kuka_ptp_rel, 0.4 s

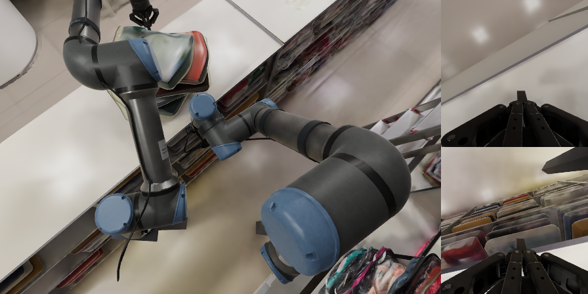R joints 126 -76 124 -149 -92 186, 345 97 59, 17 9 -98, -49 87 0, 0. L joints -76 -148 -40 -91 89 -5, 812 370 70, -16 -6 -99, 31 -95 0, 1. Camera -23 2 964, 31 2 -95, 6 -100 0

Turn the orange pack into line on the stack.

R: PTP_REL {A1 1.80, A2 7.04, A3 -6.61, A4 -0.11, A5 -0.05, A6 1.24}
L: PTP_REL {A1 0.52, A2 1.33, A3 -6.34, A4 4.34, A5 -0.81, A6 -2.12}
L: GRIP(0.3)
